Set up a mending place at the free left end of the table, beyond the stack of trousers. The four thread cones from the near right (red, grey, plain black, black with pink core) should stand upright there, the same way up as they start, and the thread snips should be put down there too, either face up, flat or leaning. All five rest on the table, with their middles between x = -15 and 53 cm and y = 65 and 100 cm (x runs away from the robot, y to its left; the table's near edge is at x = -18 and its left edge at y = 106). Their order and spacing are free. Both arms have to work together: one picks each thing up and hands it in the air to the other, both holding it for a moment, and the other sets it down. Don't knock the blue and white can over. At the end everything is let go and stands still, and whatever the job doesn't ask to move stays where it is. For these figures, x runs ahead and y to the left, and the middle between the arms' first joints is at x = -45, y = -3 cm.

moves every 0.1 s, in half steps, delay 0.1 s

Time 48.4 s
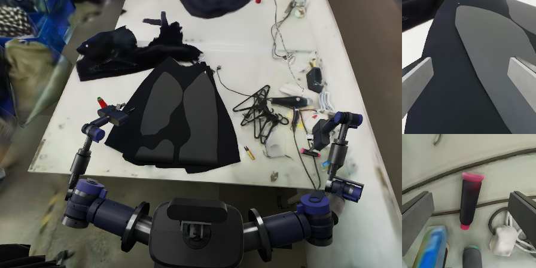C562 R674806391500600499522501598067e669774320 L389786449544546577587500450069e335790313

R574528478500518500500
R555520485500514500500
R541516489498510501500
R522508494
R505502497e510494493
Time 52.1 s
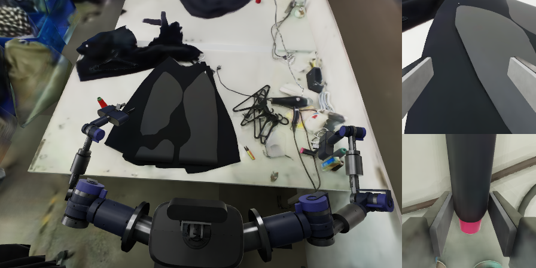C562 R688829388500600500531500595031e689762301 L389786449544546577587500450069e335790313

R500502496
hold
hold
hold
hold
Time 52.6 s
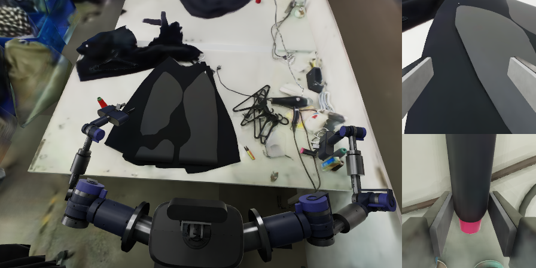C562 R688829387500600500532500595031e690760301 L389786449544546577587500450069e335790313

hold
R500480500
R500460500
R497432504500502500490
R495410507500504500490
R479406517502514499490
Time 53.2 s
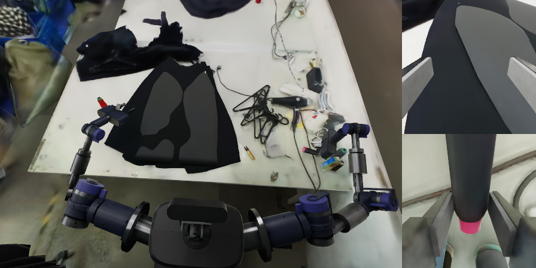C562 R687817387500600498533502594031e689758305 L389786449544546577587500450069e335790313

R466408526502524499490
R449424536501532502490
R435438545501540502490
R424456550501544502490
R422468554503546501490
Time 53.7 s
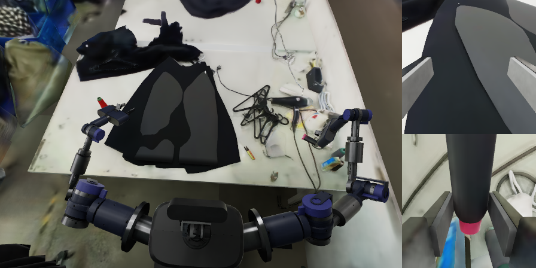C562 R674798396500600499563501578031e682758320 L389786449544546577587500450069e335790313

R421476552500546500490
R422478551500546500490
R421478552500546500490
R421478552501546502490
R419480548501546502490 L519496493500502500500
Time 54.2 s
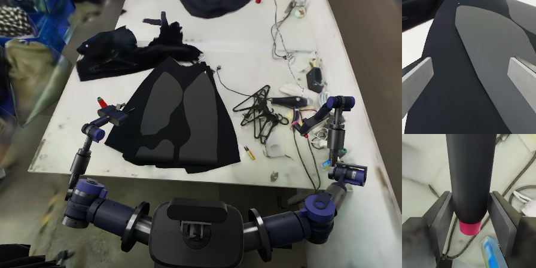C562 R655793409500600499591500542031e666760338 L389786449544546577587500450069e336790314

R420480546498546501490 L538494486498504501500
R419480539495546503490 L564490476498508501500
R417482536494544505490 L583486469498510501500
R418484528492544506490e415494550 L602486462498514501500
R417486522490546507490e415492545 L615488458498516501500
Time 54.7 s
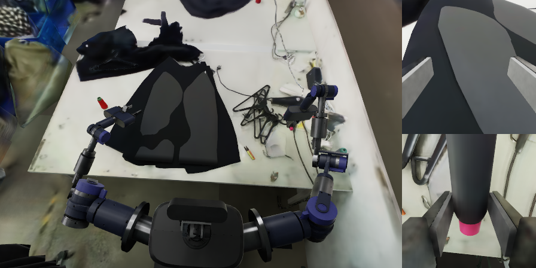C562 R634788418497600494600503498031e647758352 L406783442549548573583500444069e340792316

R417488516487544511490 L620490453500516500500e556526519
R419488512486542511490 L620492453500518500500e564528518
R419488506484542512490 L621496452499518498500
R419490502482542513490 L620496453502518499500
R420492496481540516490 L621500452502520499500
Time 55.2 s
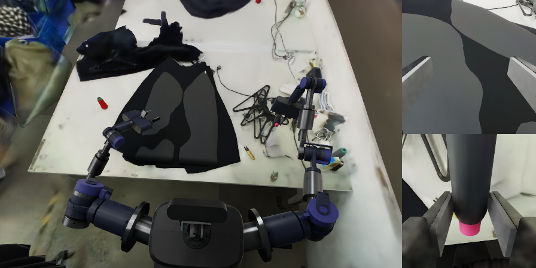C562 R613786420483597484589509456031e630756360 L438782430560548564573500432069e354797321

R420492492482540518490 L621502452501520497500
R421494489480540519490 L619502451501518497500e571522508
R422496487478538519490 L620504451501520497500e578522505
R422498482478536519490 L622506450501520497500
R424498481479536521490 L620508451501520497500
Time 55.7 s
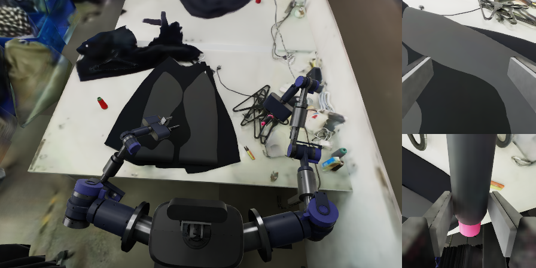C562 R593783418460589478565510424031e619757361 L469783417572546552560499420069e370801323

R422496482480536523490 L620506451503520496500
R421496483478534524490 L620506451503520496500
R415498481476530529490 L619508451504520498500e575508499
R413500480476528534490 L619508451502520499500e579506497
R414502479478522537490 L618508454501518497500
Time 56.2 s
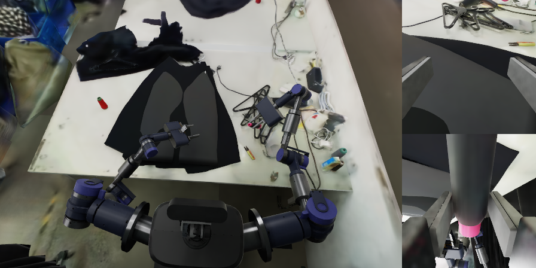C562 R571782413433571477536504407031e608766357 L500785404581544539544499410069e386803325

R414502479480518541490 L614508460501516497500
R417500480481512543490 L603516479501512497500
R420502481482508546490 L592522498501508497500
R422502482485504547490 L568524507
R426502480485502547490 L549518510
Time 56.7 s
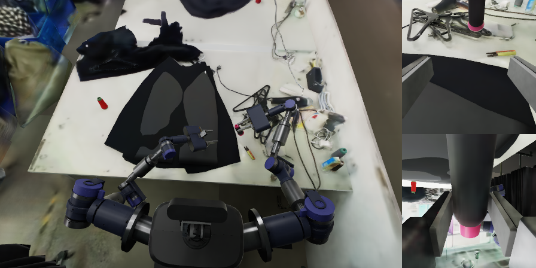C562 R550782408409535476525500403031e596775349 L525790400585542531535499406069e400802326

R437500484487500542490 L526508507
R445502487491500537490 L507500501
R460502491493500528490
R470500492494500519490 Le486494513
R485500496498500510490 Le487494515
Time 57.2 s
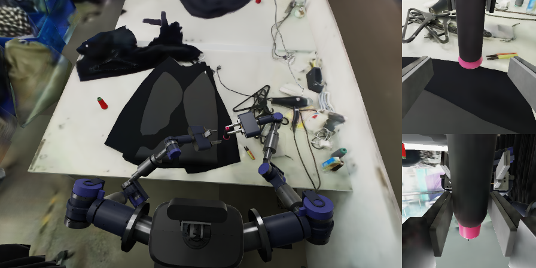C562 R537782405403505474526499403031e589779343 L529791400585542531535499406069e403801327

R496500500
hold
hold
hold
hold
hold
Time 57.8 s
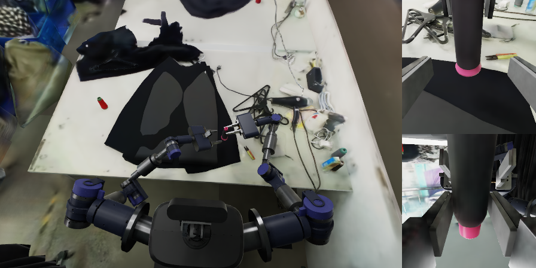C562 R537782404403504474526499403031e588780343 L529791400585542531535499406069e402801328

hold
hold
L515508508500502500489
L529516515500502500489
L540520518
L546522518
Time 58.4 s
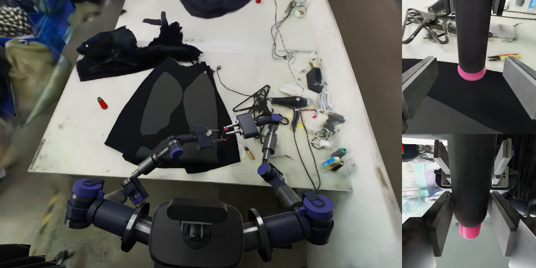C562 R537782405403503474526499403031e588780343 L533794404585542531535499406060e404799330

L540518514
L532514511e510486522
L519508506500500500460e495488522
L504502505501500502460
L500500500501500502460
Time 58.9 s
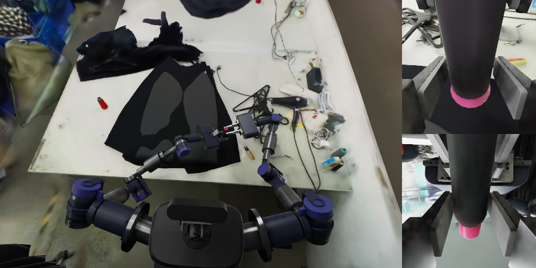C562 R536782405403503474526499403031e588780343 L540797406585542531534500406039e407797334

L500500500500500500462
L500500500500500500462
L500500500500500500462e488494512
Le488496512
hold
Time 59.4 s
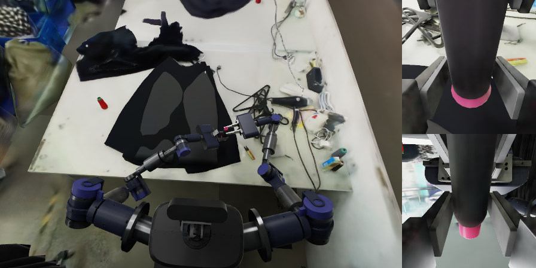C562 R537782405403503474526499403031e588780343 L540797406585542531534500406039e406797335

hold
hold
hold
R499500498500500500530
R499500498500500500530
R500500500498500501522
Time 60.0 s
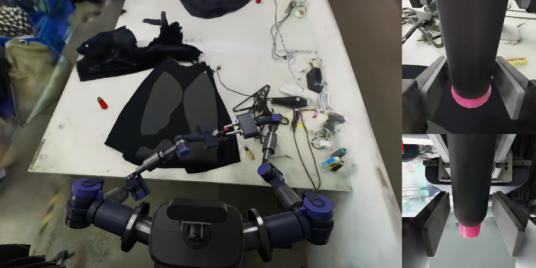C562 R537782405403504474526499403059e589780343 L540797406585542531534500406039e405796335

hold
R521500506 L481500507500498500490
R541500511 L460498515500494500490e470506499
R567502514511498495523 L432500524500488500490
R585502514522494491523 L411500532502484499490
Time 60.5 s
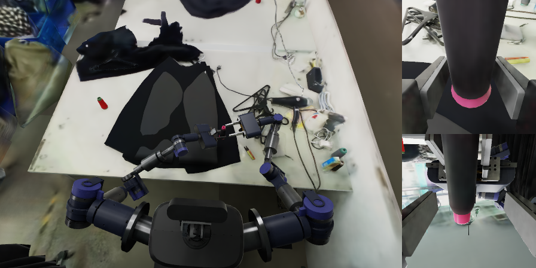C562 R544783406404504474526502404075e594778345 L533796408584542535538500408039e400798334

R584504513533490486508 L390502540500482500490
R575506508543488484500 L377502544500480500490
R570506506545488483500 L373500546500478500490
R567506505544488481500 L375500545500478500490
R567506505544486481500 L373500546500480500490
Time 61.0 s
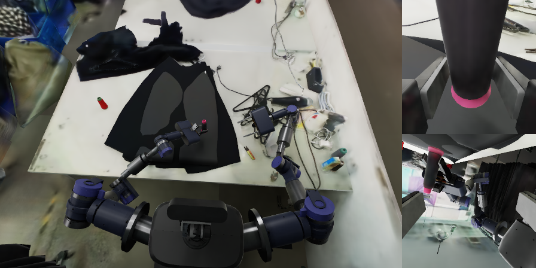C562 R563784408409529470539533414083e609773351 L502796420576541550555499416039e385802327

R569506504543484484500 L373500546500480500490e454512465
R571504505543482484500 L372500544501478502490e459510462
R571504505542482482500 L373500541500478500490
R571504505540480483500 L372502542500480500490
R573504504539476483500 L372502542500482500490
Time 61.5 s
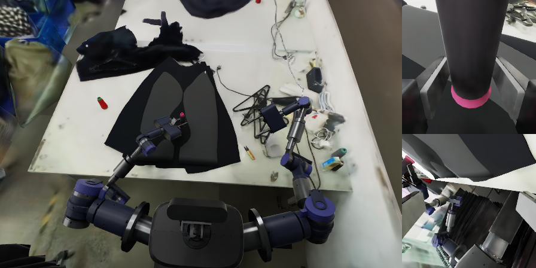C562 R582786409421554472559556442083e620769353 L469796432565541564570500428039e371803319

R576504505538474482500 L372502538500482500490
R576504505536474483500 L371502536500482500490e459498471
R576502505534472483500 L371504536500482500490e462498472
R575502504534470483500 L372504533500482500490
R575500504533468482500e554482496 L371506531500484500490
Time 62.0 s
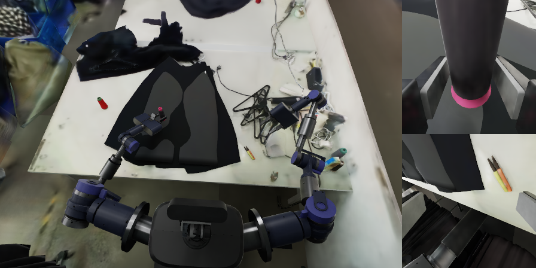C562 R601787411437574475578560482083e632764354 L435796442554541574581500441039e358801313

R575500504531468481500e555482494 L370506530500484500490
R579500502532466483500 L369506528500486500490
R580502501530464483500 L369508528500486500490
R581502498528464484500 L368508526500486500490e462486481
R581500494526464485500 L369508523500486500490e464486482
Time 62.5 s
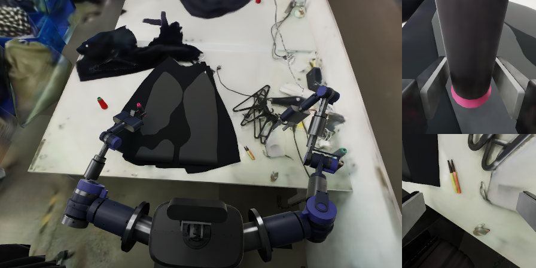C562 R622788411457588481584546527083e645760352 L401798450544541580588500452039e344797308

R586500489523462484500 L368510522500488500490
R587502487523460484500 L367510520500488500490
R588502484523458487500 L367510520500488500490e461478488
R589502481519458489500 L368510517500490500490e467480492
R591500476516458488500 L367510515500490500490
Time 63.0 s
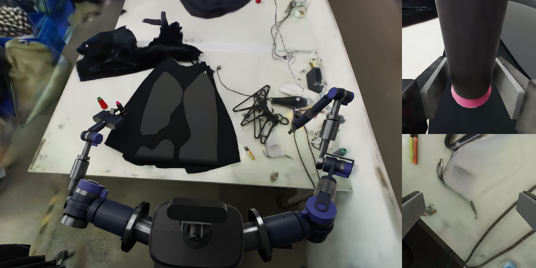C562 R644788408474596488570527566083e659758345 L366801455535541584592500461039e333791304

R592500473514456489500 L367510515500490500490
R592500471513456489500 L368512517500490500490
R592500471512456488500 L368510517500490500490e482482513
R592502471512454488500 L368510517499490498490e490488520
R593502468513454489500 L370510516499490498490
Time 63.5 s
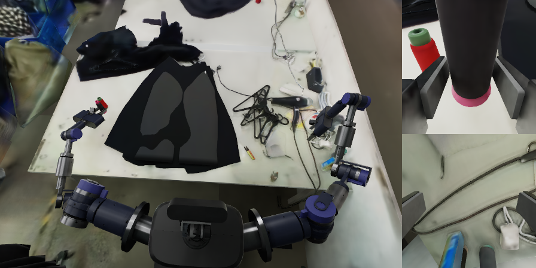C562 R668788401489599493535511593083e674755333 L331805459528541587595500470039e326785306

R594502465510456488500 L377518517500490500490
R596502465507456488500 L383524519502490499490
R595504463507454488500 L409536519501494497490e512496548
R597504462506454488500 L432546520e518500551
R604512458503454488500 L454552520
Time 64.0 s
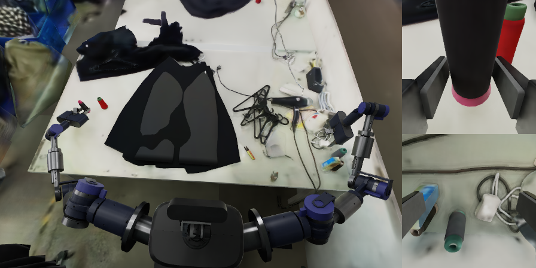C562 R693789392501600499491501600083e688750317 L304813464522541588597501475039e326782315

R611520458503456488500 L469558519
R602532464502468490500 L482548513
R592544471501480493500 L493532508
R568542480501490497500 L495528504
R547536486 L499528503
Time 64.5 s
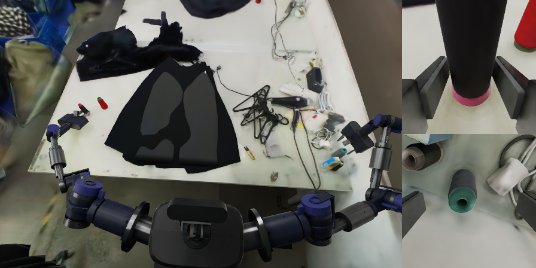C562 R717798385508600502465501594083e697745302 L299825466522541588597500475039e329781324

R522520494 L501514502
R505506497
hold
hold
R501514502500498500488 L500500500500498500533
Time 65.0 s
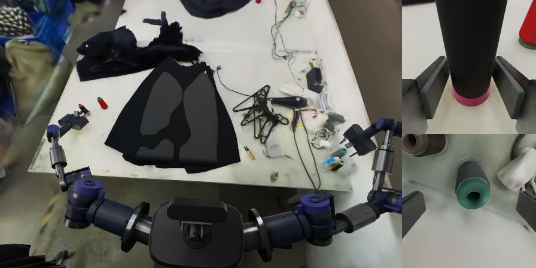C562 R719800384508600502465501594083e697744300 L299826467522540589597500476039e329781325

R502528504500498500488 L500500500500498500533
R504536503500498500495 L500502500500500500525
R502538504 L500500500
R502534504 L496488482
R501530502 L491478467
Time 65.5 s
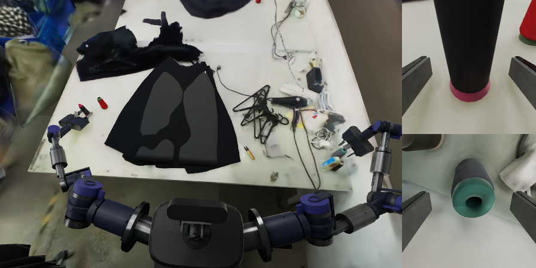C562 R721808385508600503464500593072e697746299 L299826466522540589597500476071e329781322

R503526501 L485472447
R502526499 L484464434
R500516500500500500488 L485470441
R500506500500500500488 L488478452
L495488476
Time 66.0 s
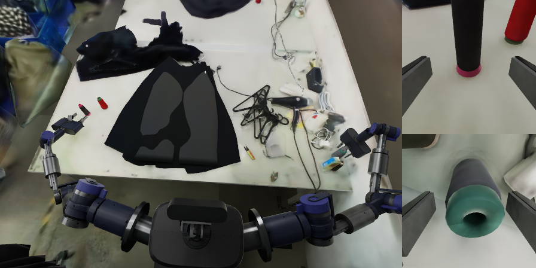C562 R721812385508600503463500593061e697747299 L296818452522540589597500476071e325783309

L498498492e505506497
Le509506505
hold
hold
hold
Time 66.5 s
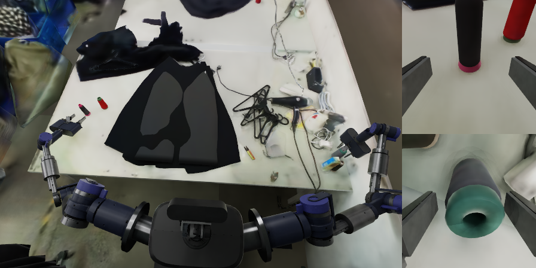C562 R721812385508600503463501593061e697747299 L295817451522541589597500476071e324784306

R500500500500500500460 L518492500500502500514
R500500500500500500460 L536484500500502500514
R500500500500500500460 L561472497498504501500
R500500500500500500460 L580464495
R494482505500500500460 L599456494499506503500e519522475
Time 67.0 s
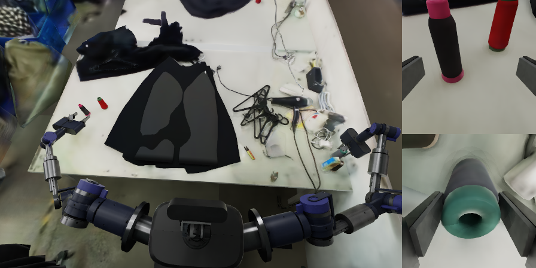C562 R721812385508600503463500593047e696747300 L307811451524541588597499474085e326786303

R488466512 L610452493499508503500e525526483
R489452514 L615450495499508503500
R490446512 L616452493499508503500
R477454511 L619456489498510501500
R462464514 L619458489498510501500e534524510
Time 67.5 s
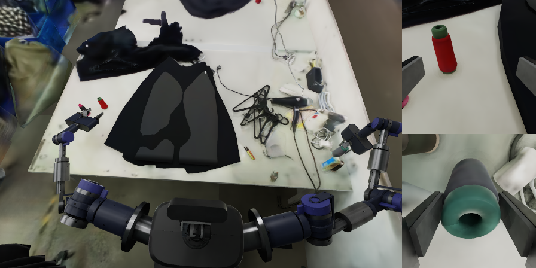C562 R717802387508600502463501593047e695747304 L338798449530542586595500467085e331790300

R434470519 L621460488499512503500e540526518
R408476525500502500490 L624462489499512503500
R389476532 L622468485496512502500
R379474534 L623470483496512502500
R375474536500502500490 L623472483497514504500e542518531
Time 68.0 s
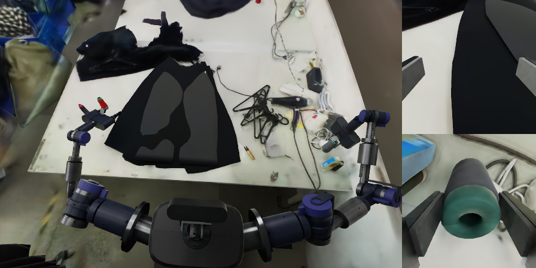C562 R693795394508600502465501594047e689751314 L370789445538545581590500457085e339795305

R373474537 L625474482497514504500e547518537
R373474537 L625474479498514501500
R373474535500500500490 L625478477498516501500
R372476533500502500490 L623482474498516501500
R371476531 L624484471498516501500e555516531
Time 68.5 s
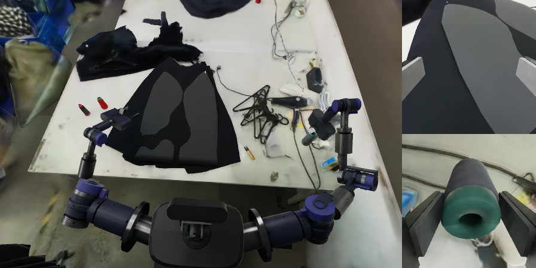C562 R660789403509600501468502595047e673757332 L403783439548548573584500445085e349798313

R371478527501502502490 L625488468500518500500e562518528
R369482523 L624488467500518500500
R367484520 L622492463500518500500
R366486516502500499490 L623494460502518499500
R366488512500502500490e396514552 L622496459501518497500
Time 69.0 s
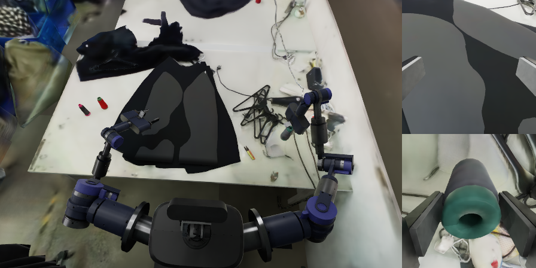C562 R626784408508600502470501595047e652760348 L436781430560548564573500432085e363801319

R366492507e391514546 L621498457501518497500e569514509
R366496503500502500490 L620500455501520497500e573514504
R367496500 L621502452501520497500
R365498497 L620504453501520497500
R365500492501502502490 L620504451502520499500
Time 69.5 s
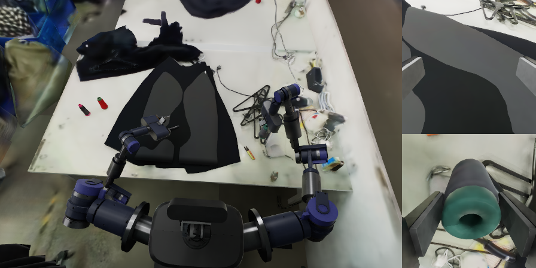C562 R592783409509600501472501596047e626761358 L467782417571546553560499420085e378804320

R365502492 L620504451504520498500
R365502492 L620506449503520496500e569506491
R367502491500500500490 L618506450501520497500e573504491
R367502491500502500490e384492499 L620504449501520497500
R378500492e390492493 L616506455501518497500
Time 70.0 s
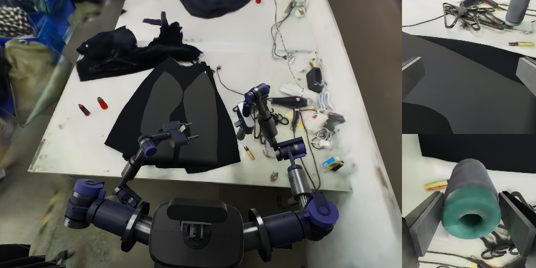C562 R557784407509600501474501597047e601760361 L499784404581544539544499410085e394805320

R389500491 L612508461501516497500
R417500494500502500490 L601516480501512497500
R440500496 L592522498502508499500
R472500498 L568522507e518488524
R491498500e478506491 L550518511e504488527
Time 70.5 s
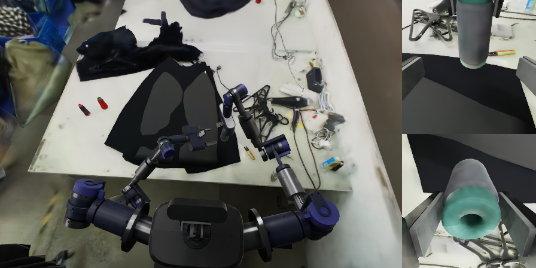C562 R538785405509600501475501597047e584758360 L524788399585542531535499406085e405803321

Re484506490 L522510509
L506500504
hold
hold
hold
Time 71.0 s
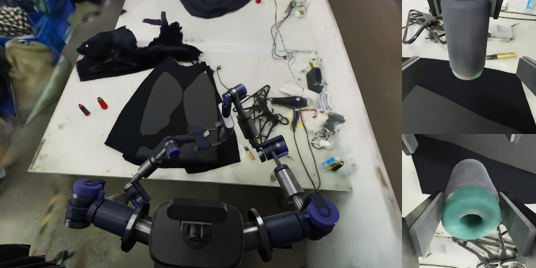C562 R538784406508600502475500597047e582758359 L527790400585542531535500406085e406802324

hold
L513508509499502498490
L529514515499502498490
L540518518
L544520523e508484530
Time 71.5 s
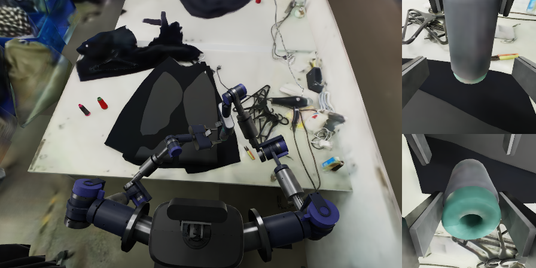C562 R538784406509600502475500597047e582758359 L532793403585542531535499406077e407801326

L540518518e500484533
L532516516
L517508507502500499460
L505502502500500500460
L502500499500500500460e484494517
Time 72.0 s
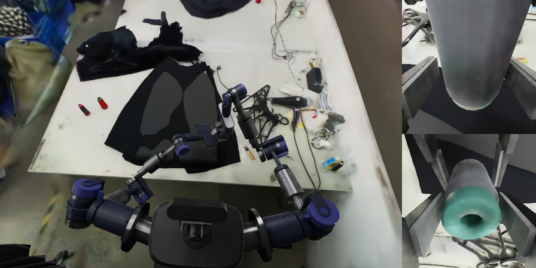C562 R538784406509600502475500597047e582758359 L539796406585542531534499406053e409798331

L498500501500500500460e479494521
L498500501500500500460
L501498502500500500460
hold
hold
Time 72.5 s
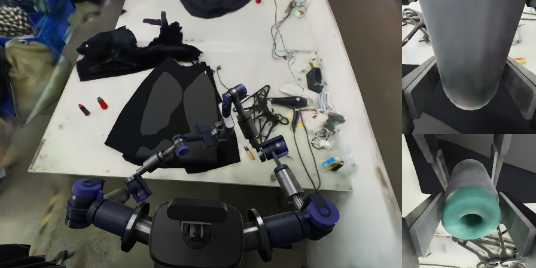C562 R538784406509600502476500597047e582758359 L539796406585542531534499406053e408798332

hold
hold
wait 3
R500500500500500500530
R500500500500500500530
R500500500500500500523
